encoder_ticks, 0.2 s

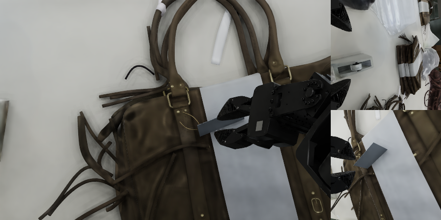R joints -41 -63 54 -127 141 -60 -38, 343 -142 150, 0 52 -86, -95 26 16, 22. L joints 33 8 60 -141 1 45 -77, 270 440 255, 75 -32 -58, -40 -92 -1, 92. Camera 288 -103 906, 12 7 -99, -7 -99 -8
1576,1334,2663,608,3647,1370,1616,22,2421,2143,2734,447,2059,2556,1169,92

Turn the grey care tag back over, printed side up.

1483,1370,2753,691,3759,1416,1445,21,2421,2143,2734,447,2059,2556,1169,92
